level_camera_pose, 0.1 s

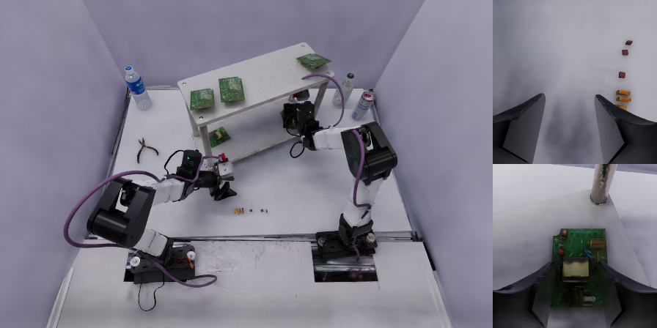R 194 846 724, -15 38 91, 99 0 17, 45. L -36 873 422, 89 42 17, 20 -2 -98, 53. Camera 941, 1 86 51, 100 -1 0
R549711431485538591599500517045 L491718356589542517520498402053

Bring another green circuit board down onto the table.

R549711431485538591599500517042 L491718356589542517520498402054
